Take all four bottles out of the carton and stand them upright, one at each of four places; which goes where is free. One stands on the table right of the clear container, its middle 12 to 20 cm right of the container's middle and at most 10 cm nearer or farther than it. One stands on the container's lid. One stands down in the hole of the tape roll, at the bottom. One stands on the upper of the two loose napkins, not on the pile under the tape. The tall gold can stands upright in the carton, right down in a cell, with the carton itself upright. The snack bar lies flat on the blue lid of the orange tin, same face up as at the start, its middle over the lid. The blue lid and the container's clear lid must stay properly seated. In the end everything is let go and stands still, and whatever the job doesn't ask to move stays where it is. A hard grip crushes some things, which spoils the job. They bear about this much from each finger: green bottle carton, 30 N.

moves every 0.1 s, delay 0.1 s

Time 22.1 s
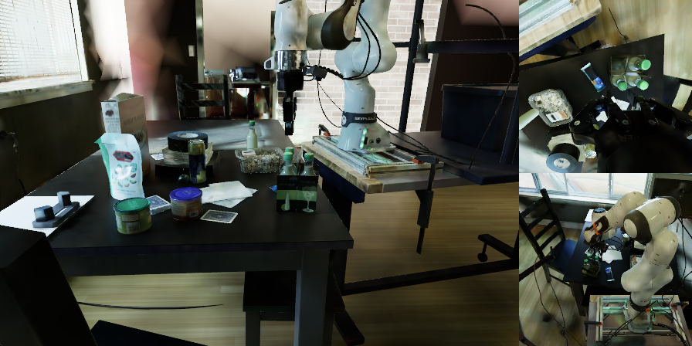C519 R523553488501600498482498402043e590417557

R500507493503502502500
R500505495503502502500
R499505496503502503500
R499504496503502503500
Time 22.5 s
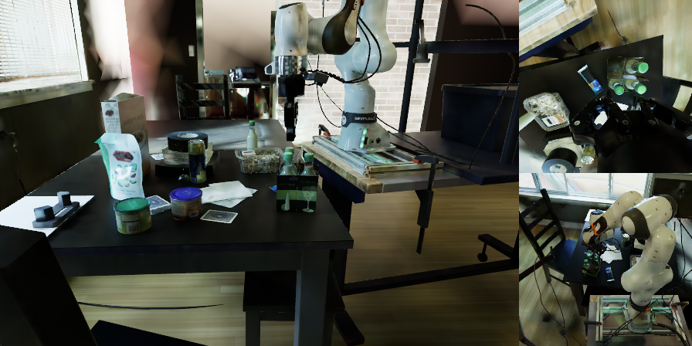C519 R524556485502600498482498402043e586418554

R499503497503502503500
R499501499502502503500
R498499501502502503500
R498498502503502503500
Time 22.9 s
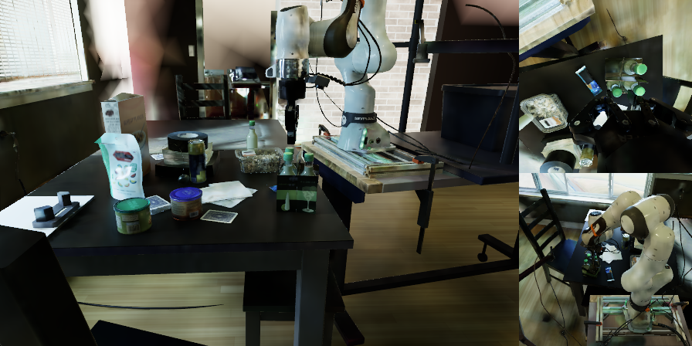C519 R524558483502600498481498402043e584418553

R498497503503502502500
R498497503503501502500
R499497503502501502500
R499497504
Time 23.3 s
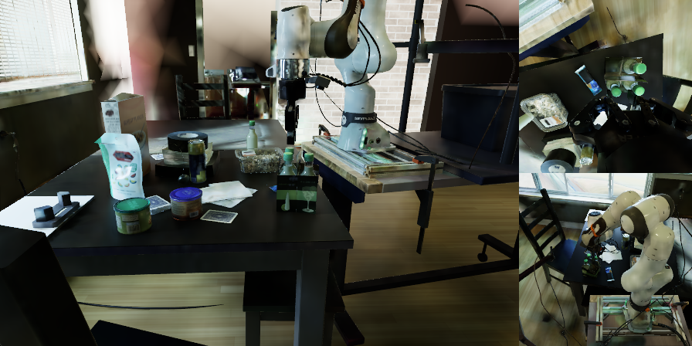C519 R524558483501600499481499402043e584418553

R499498504
R499498505
R500498504
R501498503
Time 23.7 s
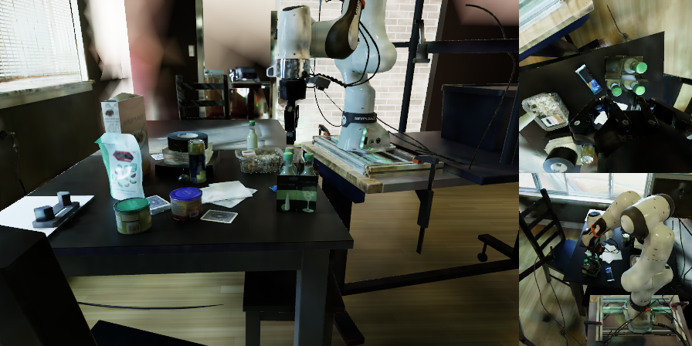C519 R524558483500600499480499402043e584418553

R501498503
R502498502
R501505502
R501511502
R501517502
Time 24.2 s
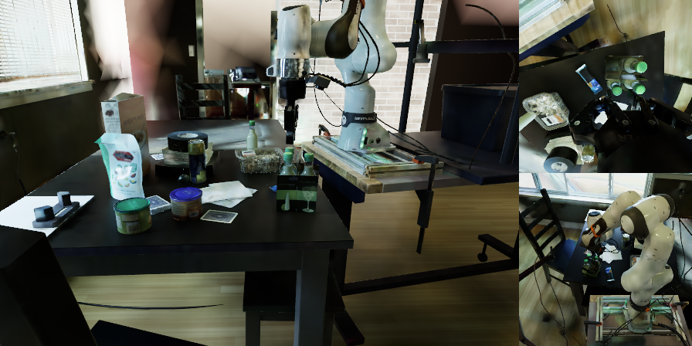C519 R524557484500600500480500402043e584418553

R501520501
R500521498
R498520496
R498520495
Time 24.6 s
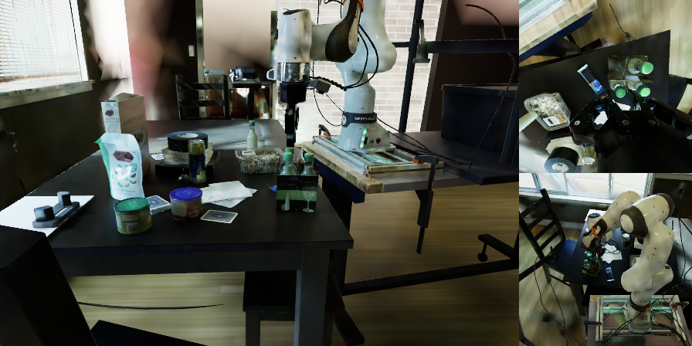C519 R524560485500600502481502402043e583419552

R498519495
R498519495
R498516495
R498513496
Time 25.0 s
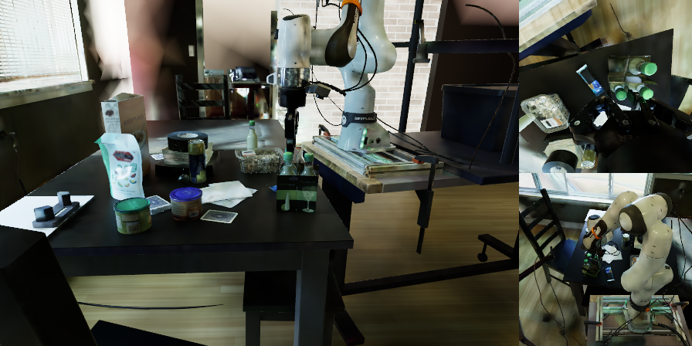C519 R524563485500600502481502402043e580419551

R497511496
R497509496
R497508496
R498508496
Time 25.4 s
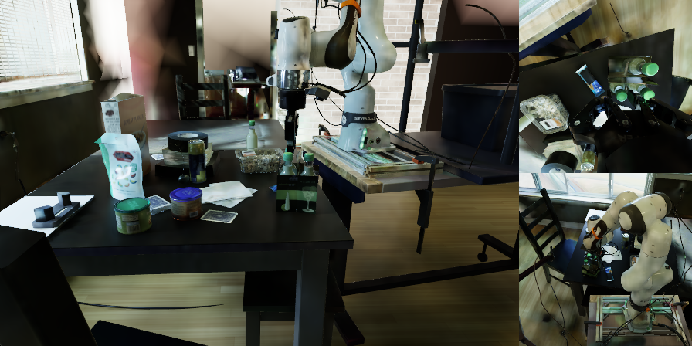C519 R524564485500600502481502402043e579420550

R498508497
R499506499
R499504500
hold
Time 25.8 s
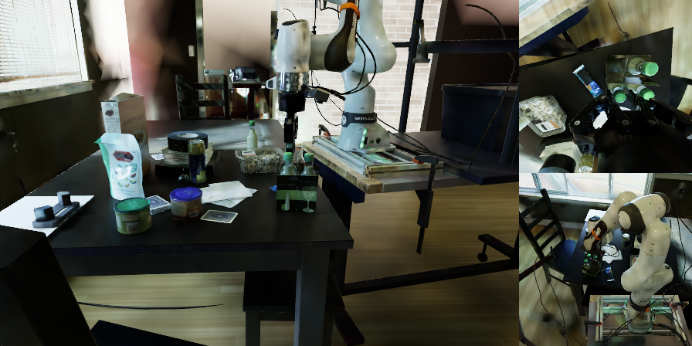C519 R524566484500600500480500402043e577420550

hold
R500498500
R501498499
R501498499
R501498499
R500498500
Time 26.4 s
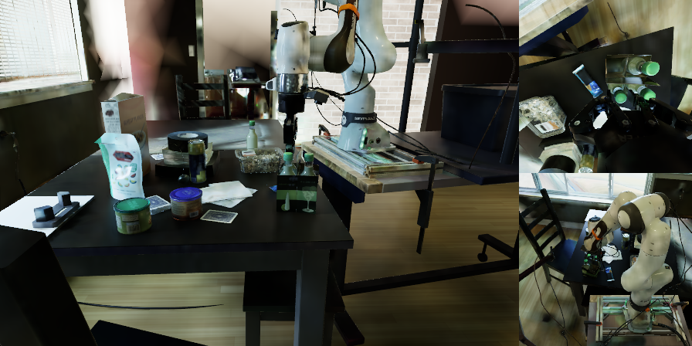C519 R524567484500600500480500402043e577421549

R500498500
R500498500
R500498500
R500498500500500500460
R499498501500500500460
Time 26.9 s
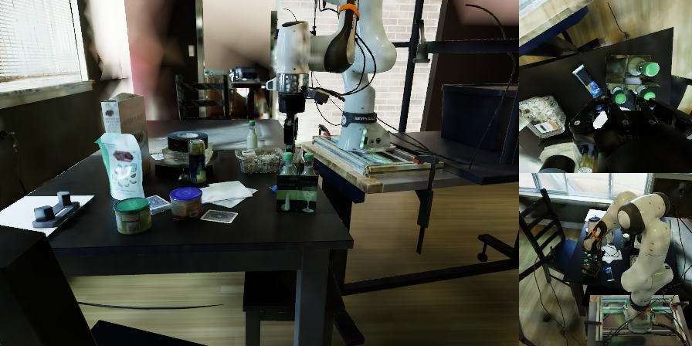C519 R524567484500600500480500402042e577421549

R500498501500500500460
R500498501500500500469
R500499501500500500473
R500498501500500500473
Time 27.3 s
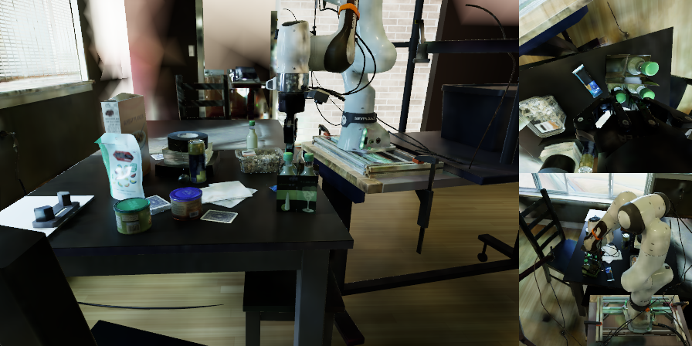C519 R524566484500600500480500402026e577420550

R502483502500500500473
R504467503
R504453504
R505443503
R506439502
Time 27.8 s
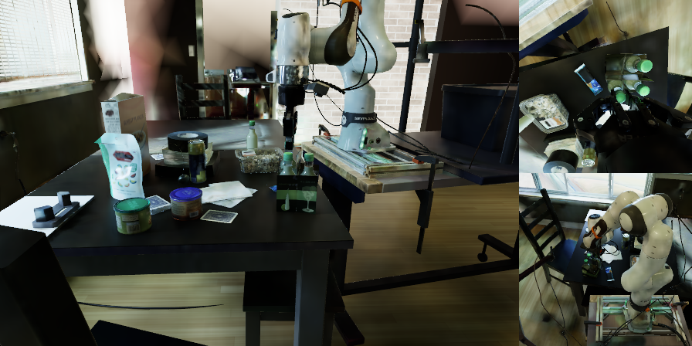C519 R523560484499600500479500402026e583419552

R506439501
R505439500
R504439500500498498490
R495437508500498497490
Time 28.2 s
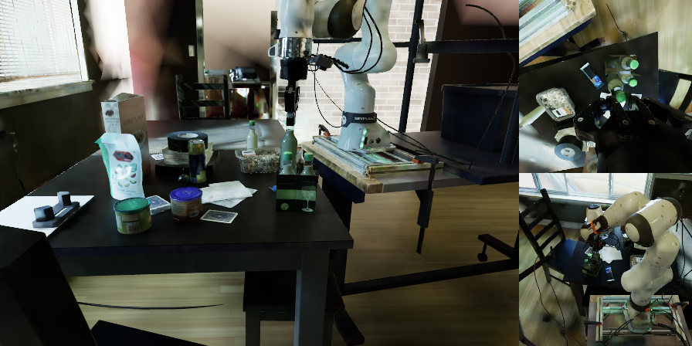C519 R523540485497600501478500402026e597417560

R486436515499498497490
R477450522498497497490
R471465526498497496490
R469479529498497496490
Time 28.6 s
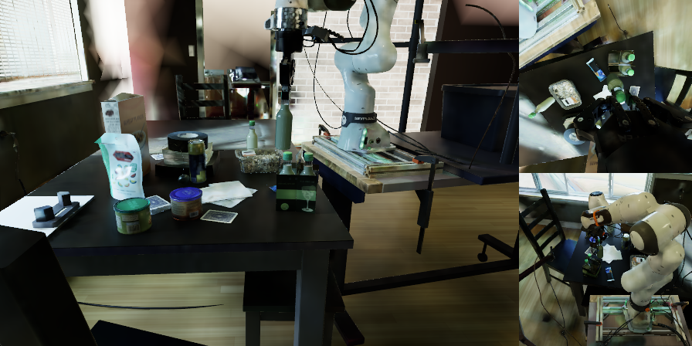C519 R519526490496600501478500402026e603417565

R475489522499497496490
R474493522499497496490
R471494523500497497490
R466494526500497497490
